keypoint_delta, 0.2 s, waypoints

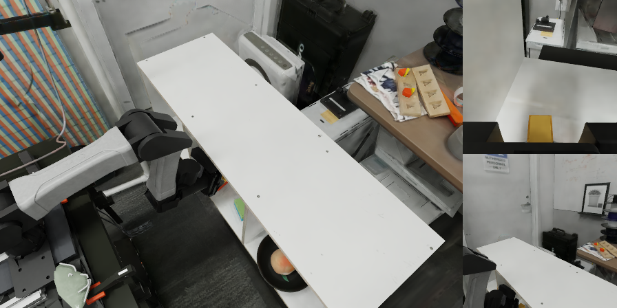R -45 839 456, 65 45 62, 70 -4 -71, 28. Camera 897, 0 83 56, 100 0 0

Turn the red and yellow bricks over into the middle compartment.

R500512505519501479479505518
